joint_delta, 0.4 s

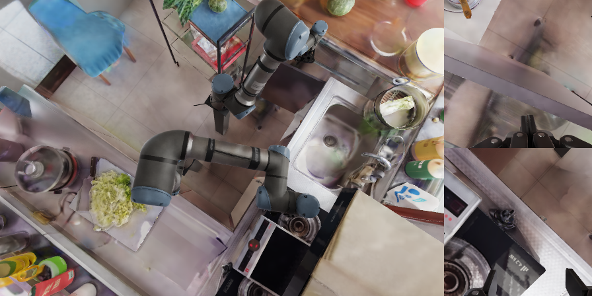R joints -65 -98 -93 -79 90 160, 551 -113 912, 0 0 -100, -70 71 0, 72. L joints -14 -118 -112 -41 90 136, 264 721 645, 0 0 -100, -87 -50 0, 4. Camera 281 -199 1888, -9 13 -99, 83 56 0

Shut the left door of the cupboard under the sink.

R500500500500500500501 L507459519520500507501
